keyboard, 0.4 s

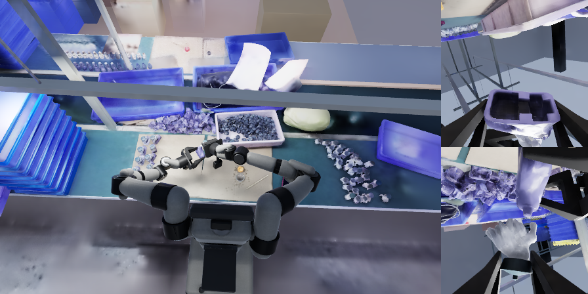R -75 1058 596, -53 56 63, -83 -19 -53, 27. L -103 1138 580, 84 14 53, -50 -17 85, 60. Camera 1290, 0 88 48, 100 0 0

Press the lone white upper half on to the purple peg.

R> a2 f5 w1 x19 L> x20
